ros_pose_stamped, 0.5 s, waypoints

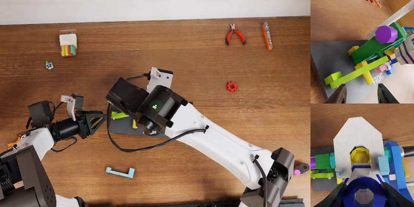R 295 15 233, 50 -12 -86, -24 -97 -1, 38. L 310 192 100, 42 -84 -33, -52 -52 68, 34. Camera 33 35 906, 36 -2 -93, -4 -100 1
right_pose: {position: {x: 0.2955, y: 0.0145, z: 0.2327}, orientation: {x: 0.956, y: -0.116, z: 0.266, w: 0.029}}
right_gripper: {position: 0.0378}
left_pose: {position: {x: 0.3101, y: 0.1916, z: 0.1002}, orientation: {x: 0.806, y: -0.125, z: 0.335, w: 0.472}}
left_gripper: {position: 0.0338}

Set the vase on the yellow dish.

right_pose: {position: {x: 0.3033, y: 0.0149, z: 0.2308}, orientation: {x: 0.957, y: -0.115, z: 0.264, w: 0.030}}
right_gripper: {position: 0.0232}
left_pose: {position: {x: 0.3099, y: 0.1915, z: 0.1000}, orientation: {x: 0.806, y: -0.125, z: 0.334, w: 0.471}}
left_gripper: {position: 0.0344}
